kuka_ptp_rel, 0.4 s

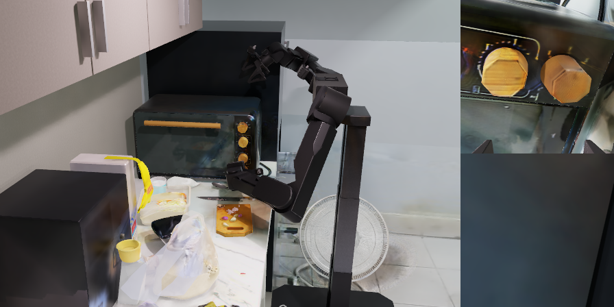R joints -106 77 75 -140 -76 -31 81, 341 -288 463, 77 2 -63, 35 -85 40, 99. L joints 23 -36 -51 99 -47 -13 43, 338 16 117, 0 -99 -17, -22 16 -96, 51. Camera 134 1776 839, 13 -93 -34, -99 -14 0

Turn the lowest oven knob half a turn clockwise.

L: PTP_REL {A1 0.46, A2 -0.42, A3 -0.79, A4 -0.34, A5 0.60, A6 0.73, A7 -0.08}
L: GRIP(51.8)
